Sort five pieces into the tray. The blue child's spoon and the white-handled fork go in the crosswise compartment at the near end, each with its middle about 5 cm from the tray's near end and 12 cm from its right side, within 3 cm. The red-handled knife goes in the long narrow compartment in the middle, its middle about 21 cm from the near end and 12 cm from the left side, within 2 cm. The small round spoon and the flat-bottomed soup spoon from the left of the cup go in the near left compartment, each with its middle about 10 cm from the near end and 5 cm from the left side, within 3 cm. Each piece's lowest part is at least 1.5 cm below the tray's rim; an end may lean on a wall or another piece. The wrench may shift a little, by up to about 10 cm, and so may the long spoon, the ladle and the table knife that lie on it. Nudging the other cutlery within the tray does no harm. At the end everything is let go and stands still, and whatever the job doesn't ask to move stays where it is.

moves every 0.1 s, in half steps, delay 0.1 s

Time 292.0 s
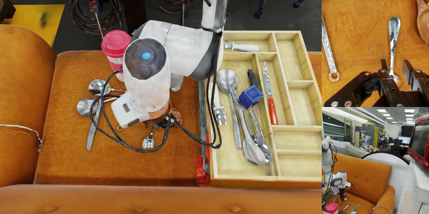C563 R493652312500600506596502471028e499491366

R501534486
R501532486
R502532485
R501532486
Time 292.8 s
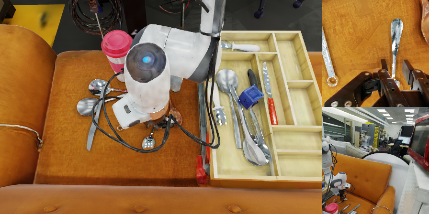C563 R492655312500600506596502472028e498494366

R499530484
R501530486
R501528486
R501528486e482532501
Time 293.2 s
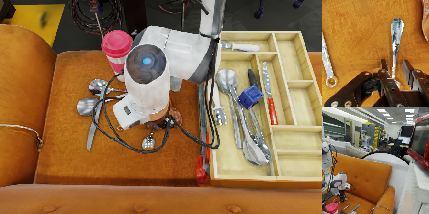C563 R492656312500600506596502472028e498495366

R501526486e483530499
R499524487
R498524486500504500472
R498522486500504500472
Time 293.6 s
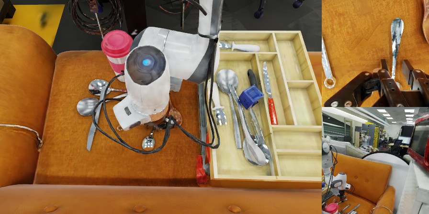C563 R493657312500600506596501472027e497495366

R502520487500502500475
R502516490500502500485
R505510493500500500493
R503510497500500500493
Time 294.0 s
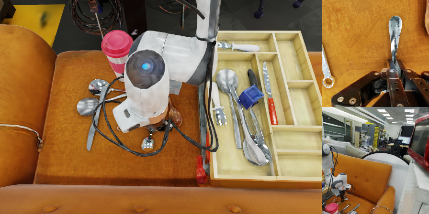C563 R492659311500600505596501471007e496497366

R500500500500500500493
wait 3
R500484500
R503466500
R520432507
R538396514
R561360528500496500493
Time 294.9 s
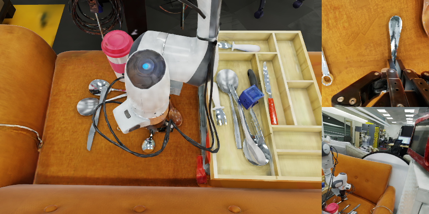C563 R493657309500600505596501471007e497495366

R576338545503492500493
R557364548504494502493
R555360558504494502493
R552358563504494502493
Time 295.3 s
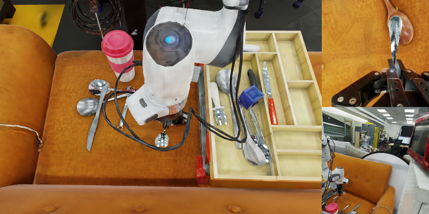C563 R504642310501600504597499475007e503481367

R563350569504494502493
R545378559
R552374563503496503493
R562380571503496503493
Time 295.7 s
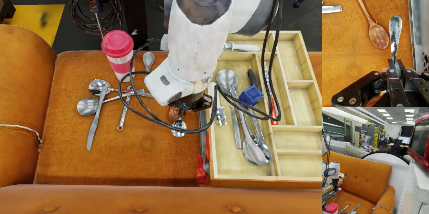C563 R515627314502600503598499478007e508466371

R579376577504494502493
R584390578506494503493
R580406576506494503493
R569420573506496503493
